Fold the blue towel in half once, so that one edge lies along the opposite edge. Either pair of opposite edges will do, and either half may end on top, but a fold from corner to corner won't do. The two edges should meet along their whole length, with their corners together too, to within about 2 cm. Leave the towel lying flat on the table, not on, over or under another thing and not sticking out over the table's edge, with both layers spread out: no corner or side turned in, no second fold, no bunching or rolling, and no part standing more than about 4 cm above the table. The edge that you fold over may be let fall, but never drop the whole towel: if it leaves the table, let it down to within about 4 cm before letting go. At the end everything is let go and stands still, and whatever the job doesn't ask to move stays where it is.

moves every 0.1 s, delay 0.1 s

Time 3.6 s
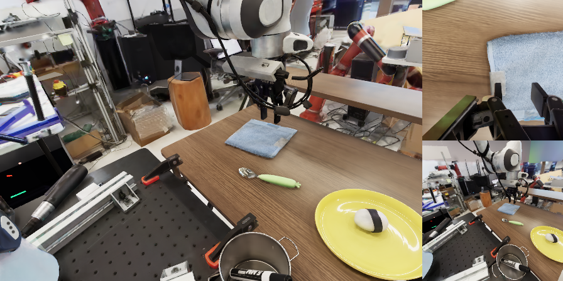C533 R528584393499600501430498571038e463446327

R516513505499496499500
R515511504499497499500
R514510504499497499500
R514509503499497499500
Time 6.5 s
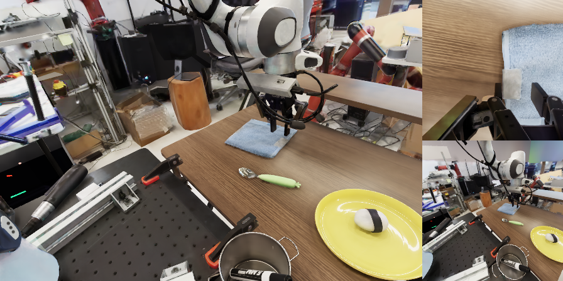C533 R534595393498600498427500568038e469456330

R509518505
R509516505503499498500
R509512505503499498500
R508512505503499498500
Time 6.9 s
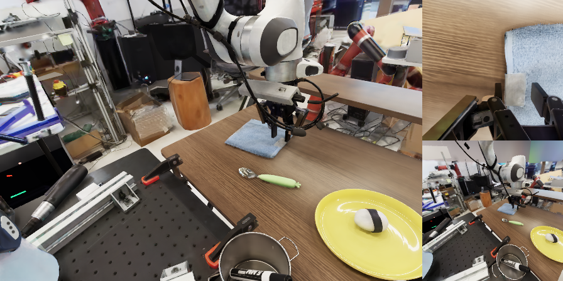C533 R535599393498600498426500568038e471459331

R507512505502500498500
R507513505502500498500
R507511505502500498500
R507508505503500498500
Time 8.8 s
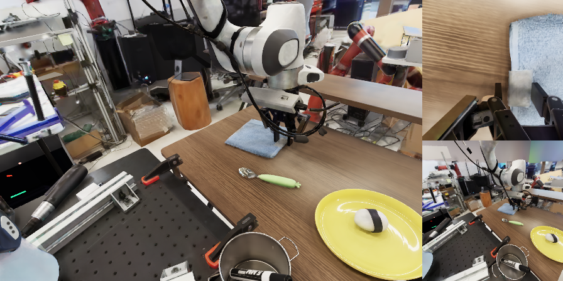C533 R537604395499600500426500567036e472462332

R499500500500500500466
R499500500500500500475
R499500499500500500485
R499500499500500500491
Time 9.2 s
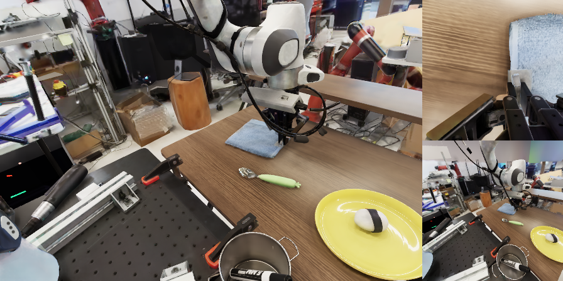C533 R537603395500600500426500567009e472462333

R499500500500500500491
R499500500500500500491
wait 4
R498487500497501497491
R497474501494501493491
R489458508489501487491
R480444514485502483491
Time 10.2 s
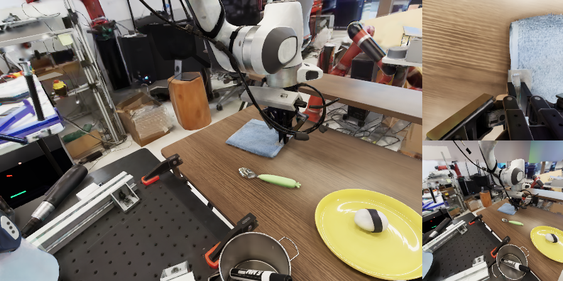C533 R537602395503600497425504566009e470461334

R469445518483502483491
R463450519483503484491
R465460515485504486491
R467473514486504486491
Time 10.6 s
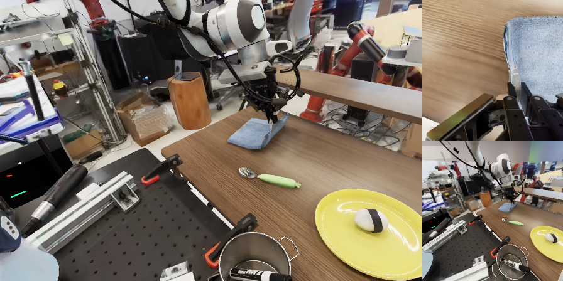C533 R530589404520597483426526563009e457455342

R469483514486504485491
R472488515487504486491
R473497520487504485491
R475505524486504483491
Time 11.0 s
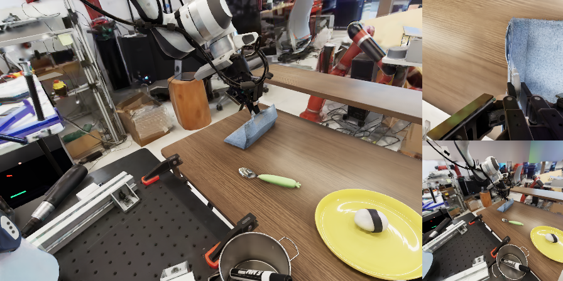C533 R519584410532590471431543558009e446454349

R482510523487504484491
R485517522489503486491
R490520520492503489491
R495519517493503491491
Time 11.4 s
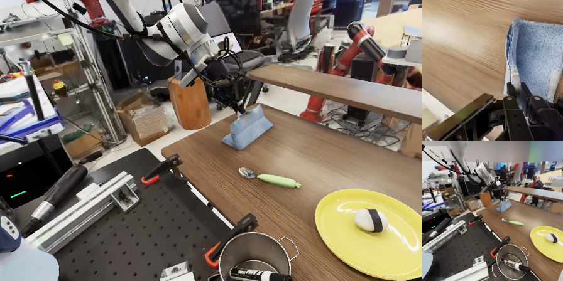C533 R509587416542582462437557553009e439460357

R500512511495503493491
R502509509497503494491
R502507508498503496491
R501506507498503496491
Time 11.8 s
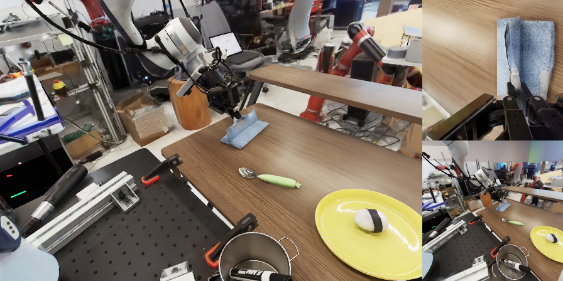C533 R507593419546579459440562551009e437467362

R500506506499503497491
R499506506499503497491
R499506505499503497491
R499507504499503498491
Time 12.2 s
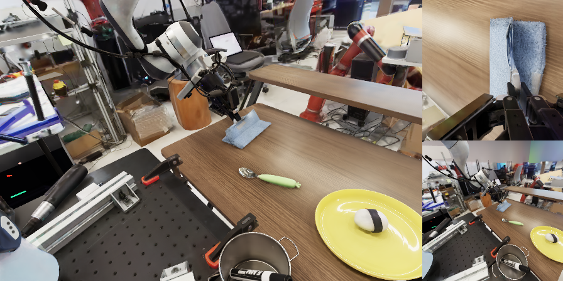C533 R507595421547578459440562551009e437469363

R499507504499503498491
R499505503499503498491
R499503503499503498491
R499500503499503498491
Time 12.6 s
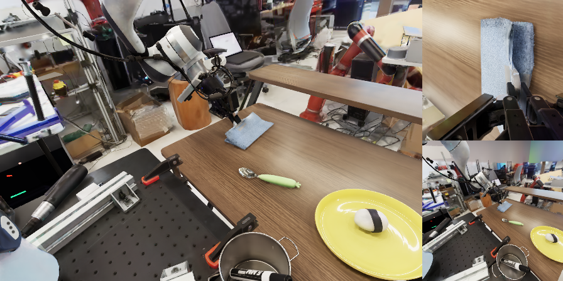C533 R507598421547578458441563550009e437471364

R499499502499503498491
R499498502499503498491
R499498501499503498491
R499498501499503498491
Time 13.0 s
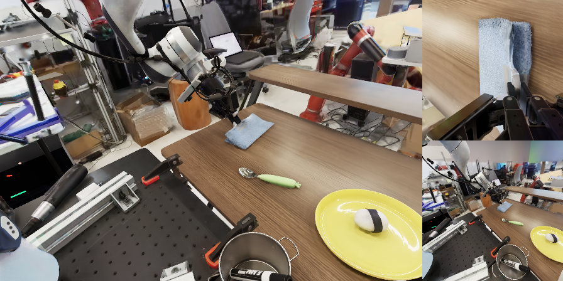C533 R507598422547578458441563551009e437472364

hold
hold
hold
hold
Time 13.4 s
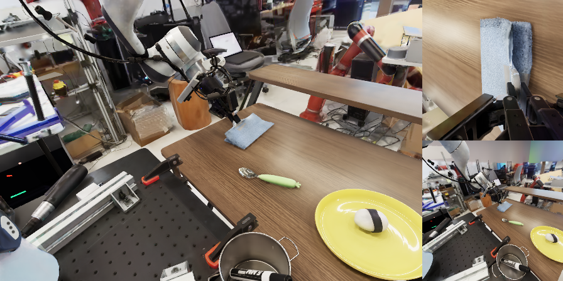C533 R506598422548576456444565551009e436473365

hold
hold
hold
R500500500500500501521
R500500500500500501521
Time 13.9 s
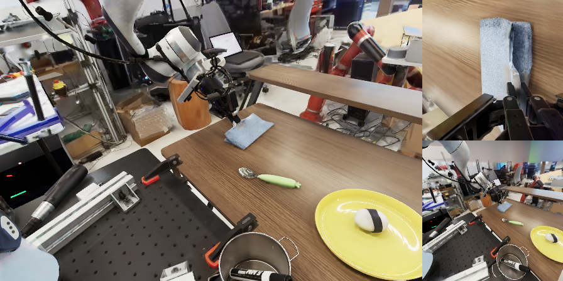C533 R506598422548576456444565551009e436473365

R500500500500500501520
R500500500500500501511
hold
hold
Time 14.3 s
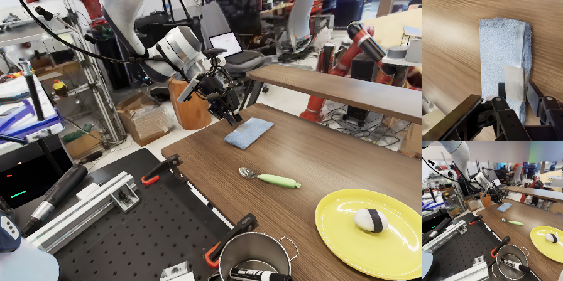C533 R506598422547576456444564552030e436473365

hold
hold
hold
hold
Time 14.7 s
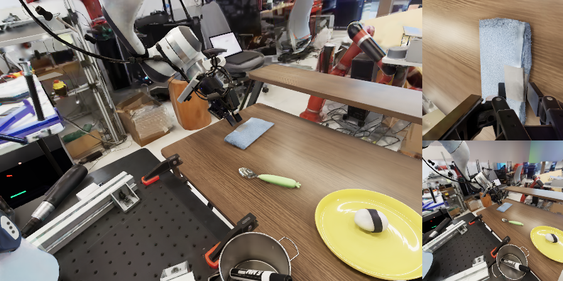C533 R506598422547577456444564552030e436473365

hold
hold
R493480503505500505530
R486461507510500510530
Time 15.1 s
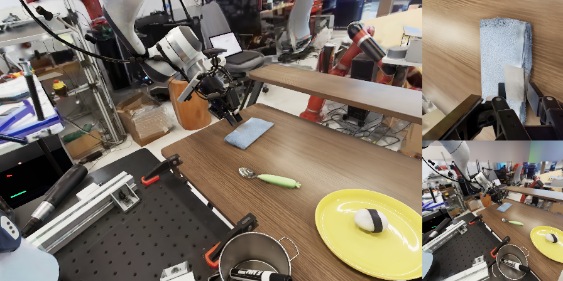C533 R506598422547577456443564552031e436472364

R482441505514499515527
R478428500517499518518
R481443492513499514509
R483464488509499509500
